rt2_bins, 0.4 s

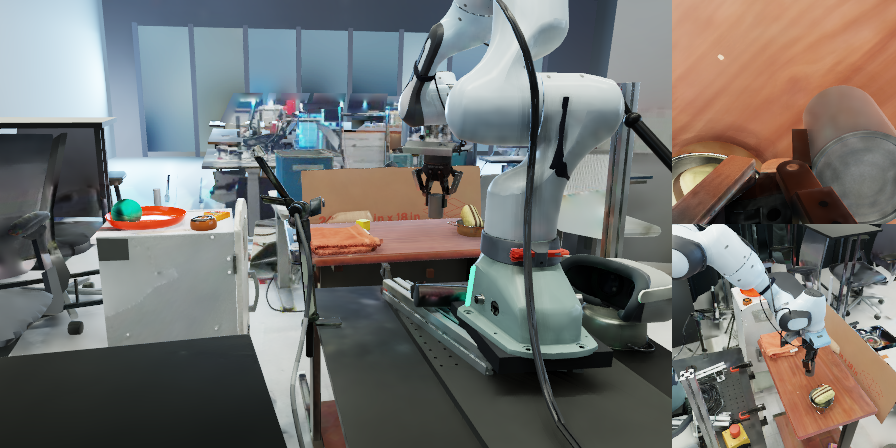R 585 -45 96, 2 -2 -100, 62 78 -1, 42. Camera -751 383 374, 97 -11 -24, -11 -99 0

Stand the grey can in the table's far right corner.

0 181 83 148 129 127 152 248
